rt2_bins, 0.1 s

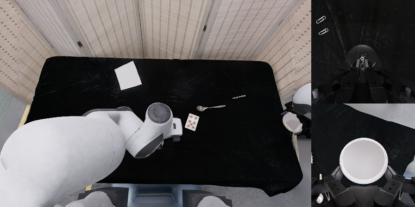R 358 -542 205, 0 0 -100, -95 -32 0, 81. L 305 -7 81, -1 1 -100, -100 -9 0, 7. Camera 133 -9 861, 41 2 -91, 4 -100 -1

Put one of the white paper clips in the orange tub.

0 128 128 128 128 128 128 129 128 128 125 128 128 124 255
